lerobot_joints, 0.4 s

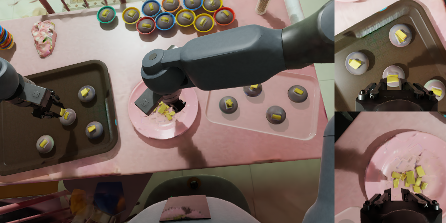R joints -142 -76 94 99 23 -35 -58, 380 24 58, 0 0 -100, 75 67 -1, 22. L joints -57 -18 105 -100 -6 2 69, 403 400 81, -1 -1 -100, -93 38 0, 25. Camera 147 -23 876, 26 8 -96, -8 -99 -11
{"right_j1.pos": -142.4, "right_j2.pos": -75.5, "right_j3.pos": 94.3, "right_j4.pos": 98.9, "right_j5.pos": 22.5, "right_j6.pos": -35.0, "right_j7.pos": -58.2, "right_grip.pos": 22, "left_j1.pos": -57.0, "left_j2.pos": -17.7, "left_j3.pos": 104.7, "left_j4.pos": -99.6, "left_j5.pos": -5.7, "left_j6.pos": 1.9, "left_j7.pos": 69.0, "left_grip.pos": 25}

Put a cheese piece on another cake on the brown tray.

{"right_j1.pos": -143.6, "right_j2.pos": -76.5, "right_j3.pos": 94.5, "right_j4.pos": 98.1, "right_j5.pos": 22.8, "right_j6.pos": -36.7, "right_j7.pos": -57.2, "right_grip.pos": 21, "left_j1.pos": -57.0, "left_j2.pos": -17.2, "left_j3.pos": 105.0, "left_j4.pos": -98.8, "left_j5.pos": -5.1, "left_j6.pos": 0.8, "left_j7.pos": 68.9, "left_grip.pos": 21}
